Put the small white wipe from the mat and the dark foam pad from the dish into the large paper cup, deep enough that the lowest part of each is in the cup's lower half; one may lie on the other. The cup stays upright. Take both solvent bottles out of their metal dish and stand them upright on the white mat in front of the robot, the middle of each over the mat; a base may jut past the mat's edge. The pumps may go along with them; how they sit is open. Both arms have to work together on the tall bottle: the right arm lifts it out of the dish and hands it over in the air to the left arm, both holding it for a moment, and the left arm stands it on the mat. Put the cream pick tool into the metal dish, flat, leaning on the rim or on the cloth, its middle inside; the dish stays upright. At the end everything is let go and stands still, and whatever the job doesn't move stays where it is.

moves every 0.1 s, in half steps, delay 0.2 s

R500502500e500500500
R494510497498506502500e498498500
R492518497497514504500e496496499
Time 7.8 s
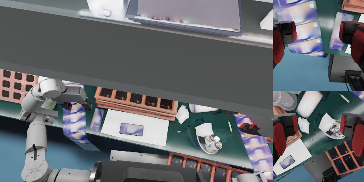C566 R624705308503596529568519429106e666630235 L410760339499600502600501493106e372697310

R491526495495520505500e496496497
R489534492495526507500e496494497
R489542489495532509500e497494496
R490546487493536509500e495492495
R492550485493540509500e490490497
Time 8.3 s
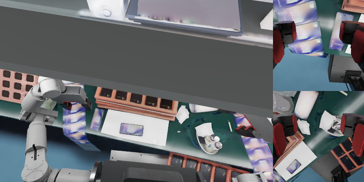C566 R623712307504597526549521415106e665629235 L410760339499600502600501493106e372697310

R492556481492546511500e493490493
R495560477490550511500e491488493
R495560475490552511500e489488494
R498562471491556509500e489488492
R500560470493558509500e489488490
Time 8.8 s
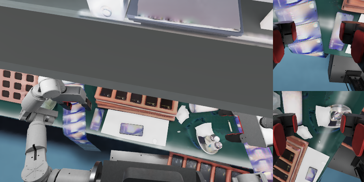C566 R622727302504598517506517402106e663627232 L410760339499600502600501493106e372697310

R502562466493560509500e489488489
R503560464491560509500e489488490
R505554464491560509500e487488492
R505552464493558507500e487488488
R504548466493556505500e489488490
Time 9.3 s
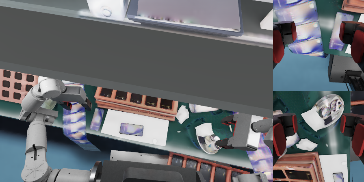C566 R624742293503600508452508413106e661624230 L410760339499600502600501493106e372697310

R506544467493554505500e489488490
R506536471495548505500e491490489
R504532472496544503500e491492491
R503526476496538503500e493492495
R503522480496530503500e493494493
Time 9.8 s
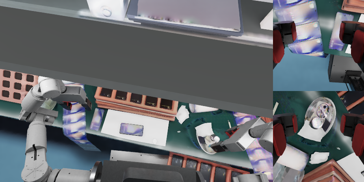C566 R626753285502600502417502445106e659622227 L410760339499600502600501493106e372697310

R502516486498522502500e495496495
R499508492500512500500e496498497
R497504496e498498500
hold
hold
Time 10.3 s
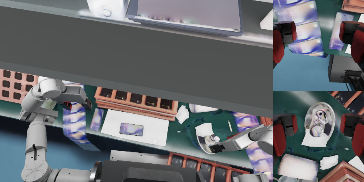C566 R627756282501600501409501459106e658621226 L410760339499600502600501493106e372697310

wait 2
R497512496498502502500
R497522494498506502500
R497528492498506500500
R497528494500504500500
R497524494500504502500
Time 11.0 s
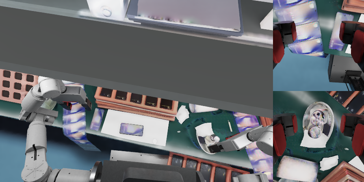C566 R626760281500600500407500462106e657620227 L410760339499600502600501493106e372697310

R499522496e487490508
R498526500e464474515
R498528500
R500530498
R500528500e378444534
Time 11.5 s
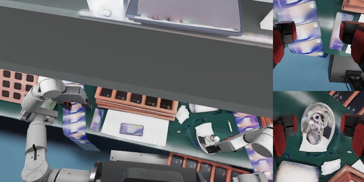C566 R626767281499600500407499464106e649616231 L410760339499600502600501493106e372697310

R500526500e368450539
R504526503
R502528500
R500528500e421496548
R500526500e432500543
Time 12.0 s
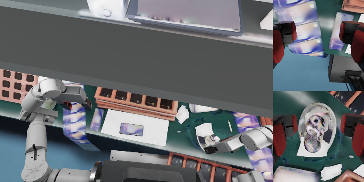C566 R626774280499600499407499464106e627608240 L410760339499600502600501493106e372697310

R502520498
R500516500
R500510500500500500460e480504515
R500504500500500500460e487502506
R500502500500500500460
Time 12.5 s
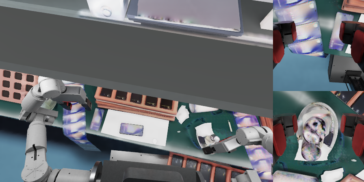C566 R626779280499600499407499464060e616608247 L410760339499600502600501493106e372697310

R500500500500500500460
R500500500500500500462
R500500500500500500481
R500500500500500500489
R500500500500500500489
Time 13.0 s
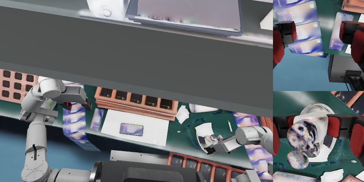C566 R626779280499600499407499464023e615608247 L410760339499600502600501493106e372697310

R500500500500500500489
R500474500
R500450500
R500426502
R500410500
R500402500
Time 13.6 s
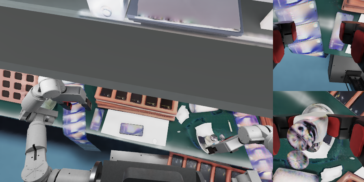C566 R626770280500600499407499464023e615606239 L410760339499600502600501493106e372697310

R500396500
R500438500
R500484498
hold
hold
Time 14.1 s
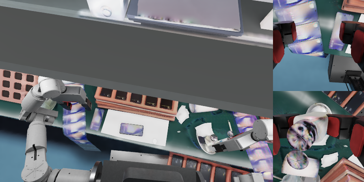C566 R626752281500600500407500464023e614604224 L410760339499600502600501493106e372697310

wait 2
Re496500501
R498500502498500498490e495500505
R493500505497502496490e498500514
R491498505495504493490e495502520
R487498508493504493490e493502525
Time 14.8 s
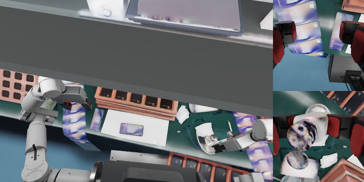C566 R625752281500600499406500465023e614604226 L410760339499600502600501493106e372697310

R483500510493504491490e492502531
R478500511493504489490e489504535
R476498515493504489490e489506539
R469498518493506489490e488508543
R463500519496508487490e486510545
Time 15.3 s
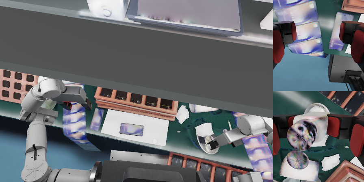C566 R620751284508599492405505469023e612605233 L410760339499600502600501493106e372697310

R457500523498508488490e486512547
R450500524498508488490e483514550
R444500525500510488490e483516552
R438500526504512488490e483518550
R430500527505512491490e481520550
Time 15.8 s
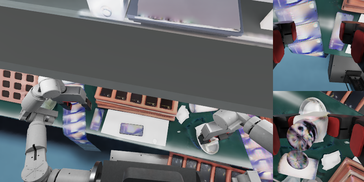C566 R608751290518598489404515477023e608608246 L410760339499600502600501493106e372697310

R422500524505512493490e479524552
R416500521507514493490e477526551
R417500519509518495490e478526545
R413500517508518499490e478526544
R412498513508518501490e481528540
